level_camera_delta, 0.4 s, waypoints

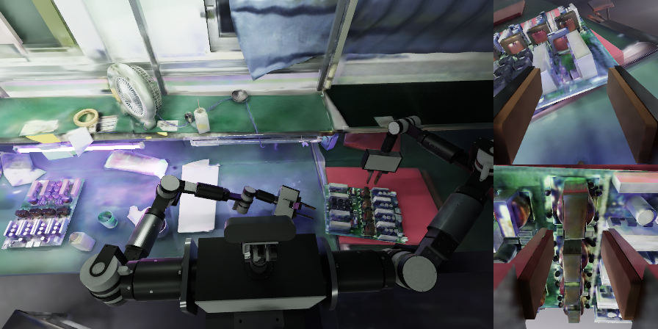R 570 1108 639, -3 96 -28, 99 0 -13, 27. L 276 1134 494, 94 26 -23, -31 29 -91, 37. Camera 1245, -1 83 55, 100 1 0

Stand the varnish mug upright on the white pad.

R500500500500500500499 L342510523534530515499
